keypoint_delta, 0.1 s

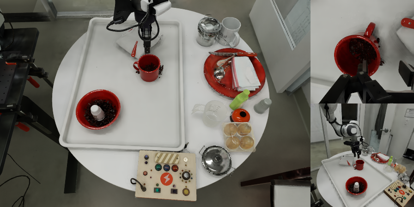R -35 617 566, 0 98 -18, -6 18 98, 50. Camera 741, -1 89 45, 100 1 0

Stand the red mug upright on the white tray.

R501529495501501505502499496
